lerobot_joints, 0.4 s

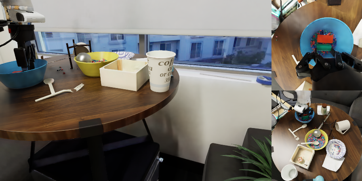R joints 10 -13 24 -150 10 134 57, 327 225 38, -9 -2 -100, 51 86 -6, 60. Camera 153 -481 245, 64 64 -42, 70 -72 -2
{"j1.pos": 10.3, "j2.pos": -12.7, "j3.pos": 23.6, "j4.pos": -150.4, "j5.pos": 9.8, "j6.pos": 133.8, "j7.pos": 56.9, "grip.pos": 69}

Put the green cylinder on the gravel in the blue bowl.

{"j1.pos": 10.2, "j2.pos": -13.0, "j3.pos": 23.6, "j4.pos": -150.4, "j5.pos": 9.7, "j6.pos": 133.6, "j7.pos": 56.6, "grip.pos": 29}
